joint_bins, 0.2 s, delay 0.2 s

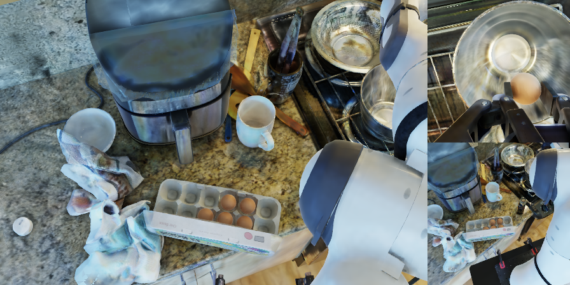R joints -21 25 -11 -92 5 116 -41, 584 -335 219, 0 1 -100, -12 99 1, 36. Camera 57 113 1070, 42 -1 -91, -3 -100 0

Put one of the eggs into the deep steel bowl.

126 141 129 110 132 160 124 107
